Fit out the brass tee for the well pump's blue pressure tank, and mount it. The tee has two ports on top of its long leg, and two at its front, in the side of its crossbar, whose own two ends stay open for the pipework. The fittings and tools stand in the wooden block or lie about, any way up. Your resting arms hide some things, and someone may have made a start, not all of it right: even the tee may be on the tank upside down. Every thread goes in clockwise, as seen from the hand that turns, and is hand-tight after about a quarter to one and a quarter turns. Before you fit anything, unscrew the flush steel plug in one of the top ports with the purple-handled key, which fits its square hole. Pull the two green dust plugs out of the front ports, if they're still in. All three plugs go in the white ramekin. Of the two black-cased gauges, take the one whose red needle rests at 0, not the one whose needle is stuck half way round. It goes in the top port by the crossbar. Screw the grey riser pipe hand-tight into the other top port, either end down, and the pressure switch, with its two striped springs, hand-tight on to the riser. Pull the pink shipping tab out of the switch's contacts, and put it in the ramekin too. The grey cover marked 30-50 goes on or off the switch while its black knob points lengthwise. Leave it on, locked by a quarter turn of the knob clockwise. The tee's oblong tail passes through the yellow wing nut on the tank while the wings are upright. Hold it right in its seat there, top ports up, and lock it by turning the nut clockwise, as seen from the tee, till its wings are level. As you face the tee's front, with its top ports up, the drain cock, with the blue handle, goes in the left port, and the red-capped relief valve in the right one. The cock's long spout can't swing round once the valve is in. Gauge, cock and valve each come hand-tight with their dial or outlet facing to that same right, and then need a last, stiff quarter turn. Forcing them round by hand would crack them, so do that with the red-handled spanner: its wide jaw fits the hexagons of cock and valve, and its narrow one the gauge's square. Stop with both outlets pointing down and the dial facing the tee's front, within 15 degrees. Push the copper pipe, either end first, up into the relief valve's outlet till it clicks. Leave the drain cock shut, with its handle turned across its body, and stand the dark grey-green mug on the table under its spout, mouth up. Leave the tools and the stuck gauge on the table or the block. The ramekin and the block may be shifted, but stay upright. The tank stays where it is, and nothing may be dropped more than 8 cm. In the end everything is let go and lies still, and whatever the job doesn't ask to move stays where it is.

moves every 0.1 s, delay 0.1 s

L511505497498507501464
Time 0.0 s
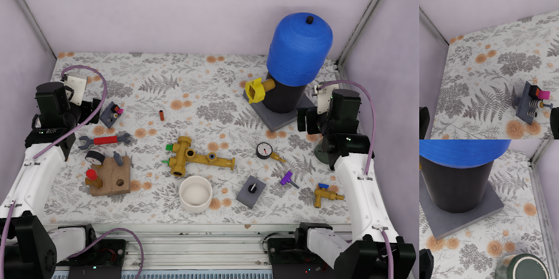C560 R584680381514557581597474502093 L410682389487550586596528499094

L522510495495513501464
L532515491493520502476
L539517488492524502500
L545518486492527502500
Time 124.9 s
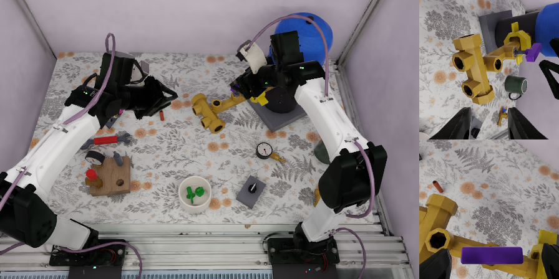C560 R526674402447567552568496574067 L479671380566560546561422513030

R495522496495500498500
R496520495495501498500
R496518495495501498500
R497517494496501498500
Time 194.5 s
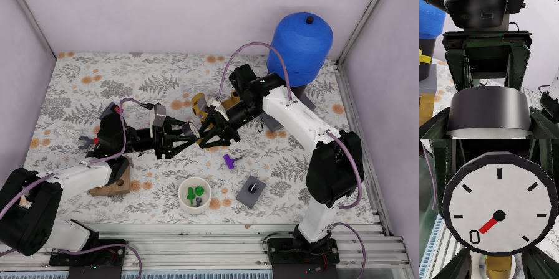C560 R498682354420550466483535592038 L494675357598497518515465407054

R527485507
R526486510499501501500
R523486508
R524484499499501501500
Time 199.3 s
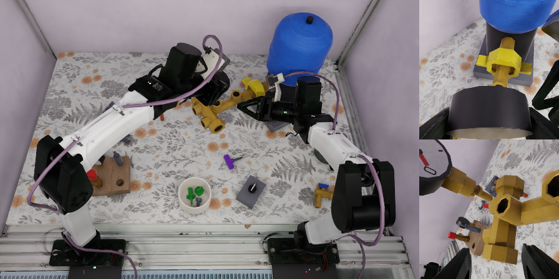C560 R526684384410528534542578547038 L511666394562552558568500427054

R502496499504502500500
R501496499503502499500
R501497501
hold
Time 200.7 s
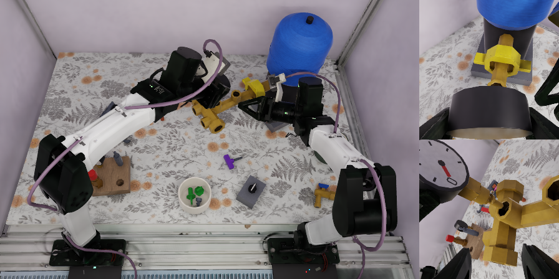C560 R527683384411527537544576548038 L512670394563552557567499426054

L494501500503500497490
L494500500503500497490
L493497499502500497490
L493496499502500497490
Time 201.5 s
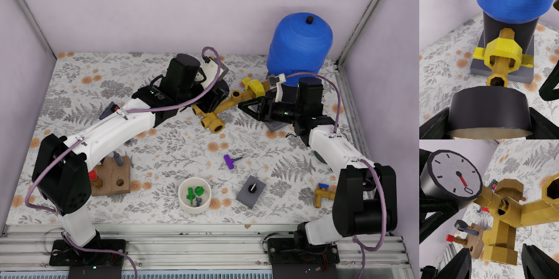C560 R527683384411528537544576548038 L512674394564551558567500426054

L494504500
L494505500
L494507500
L494508500
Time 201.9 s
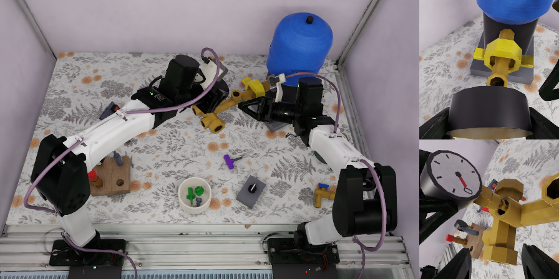C560 R527683384411528537544576548038 L511674394564550558567500426054

L494509500
L494509501
L495509501
L495509501
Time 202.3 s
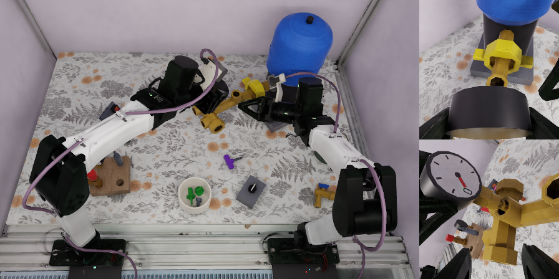C560 R527683384411528537544576548038 L511674393565549558567500426054

L495509501
L495509501
L495509501
L496509501
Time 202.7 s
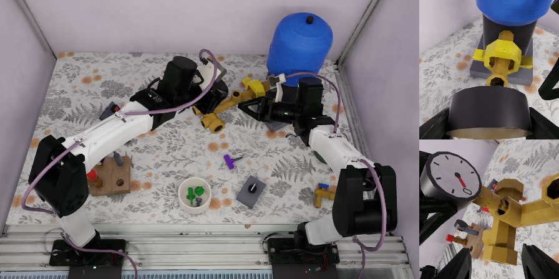C560 R527683384411528537544576548038 L511674393566548558567499426054

L497508501498499502490
L498507500498499502490
L499503500
hold
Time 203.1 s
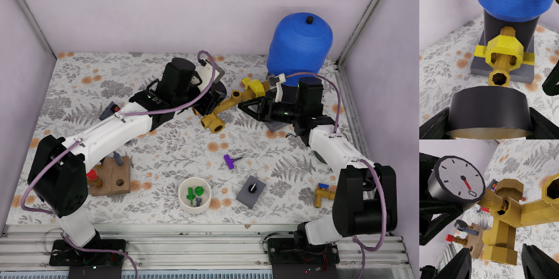C560 R527683384411528537544576548038 L510675393565549558567499426054

hold
hold
hold
hold
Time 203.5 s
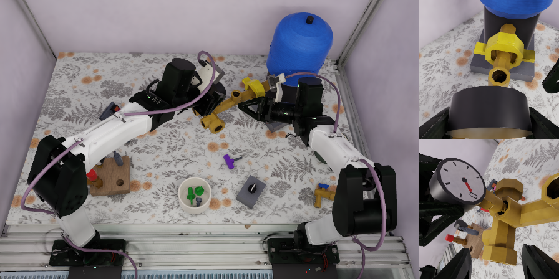C560 R527683384411528537544576548038 L510676393565550558567499426054

L501498501
L502497501
L502497501
L501497501500501500490
L501496501499501499490
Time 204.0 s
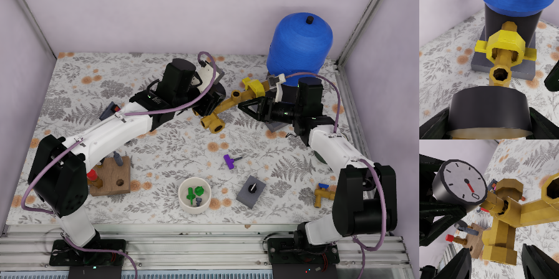C560 R527683384411528537544576548038 L509677393564551558568499426054

L501495501
L500495502
L500497502
L499500501
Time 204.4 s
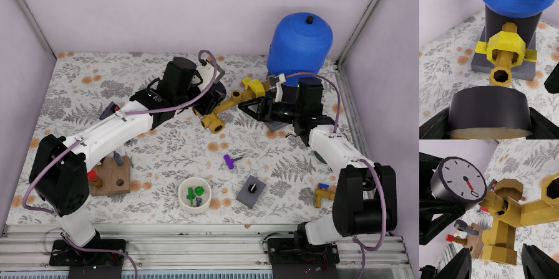C560 R527683384411528537544576548038 L510676394564551558568499426054

L500502501
L500503500
L500505500
L499505500
L499505500
L500505500
L500505500
L500505500
L500505500
L500506499
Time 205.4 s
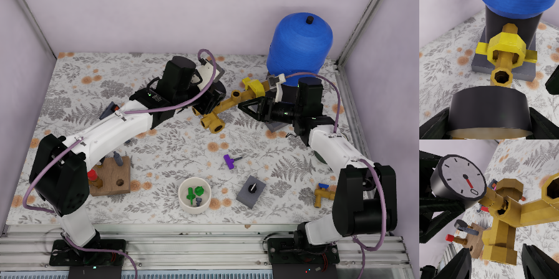C560 R527683384411528537544576548038 L510676394564550558567498426054

L500505499
L500503499
hold
hold
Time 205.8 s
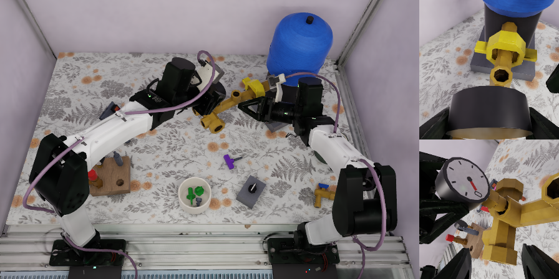C560 R527683384411528537544576548038 L510677394565550557567498426054

L501501500501500500490
L503501499
L503504499
L503507498
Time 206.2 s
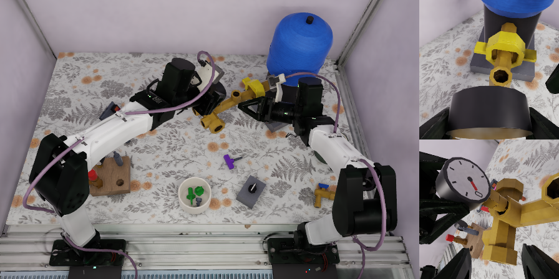C560 R527683384411528537544576548038 L510677394565550557567498426054

L502509497
L502512496
L502511498
L501511498
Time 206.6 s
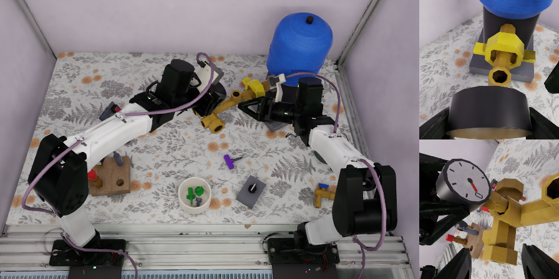C560 R527683384411528537544576548038 L510677394566548557566498425054

L501511499499498503514
L501511499499498503505
L500511500499498503505
L500509499499499503500
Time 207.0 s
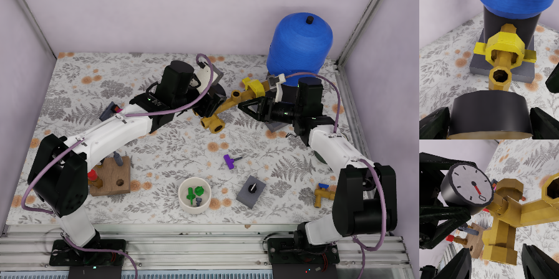C560 R527683384411528537544576548038 L510678394566548558567498426061

L501505499
L501502498
L501501498
L501501498
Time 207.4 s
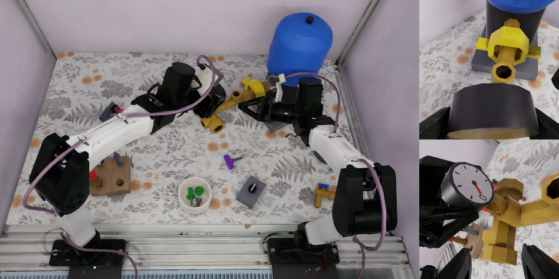C560 R527683384411528537544576548038 L509680394564549559568498427059

hold
L500500499500500501460
L500500499500500501460
L500500499500500501460
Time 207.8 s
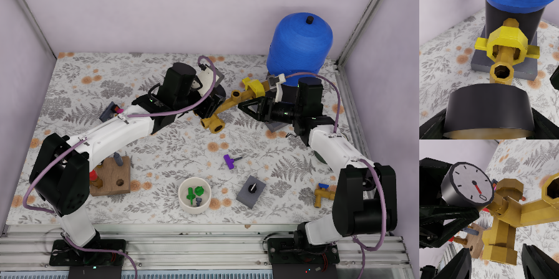C560 R527683384411528537544576548038 L510680394564549559568499426054

L500500499500501500460
L500500499500500500460
L501502495499509501490
L502505492498517502490
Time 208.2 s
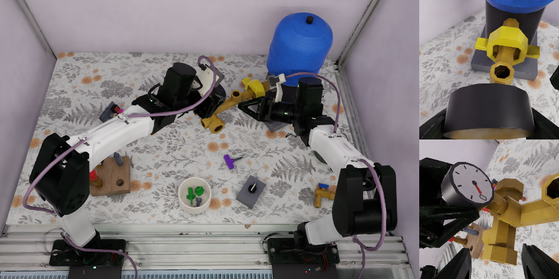C560 R527683384411528537544576548038 L510680394564549559568499426054

L502506491498525502490
L503507488496531502490
L502506490495532501490
L501506492495531501490
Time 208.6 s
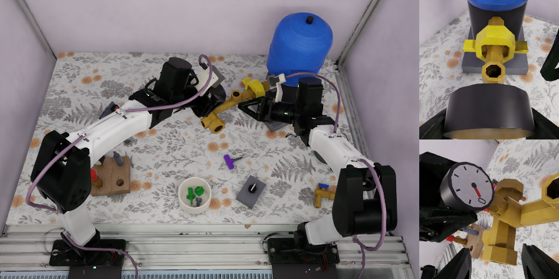C560 R527683384411528537544576548038 L511680394573550547554501416054

L500506491495528501490
L500506491496524501490
L499507490496521500490
L499507490496520501490
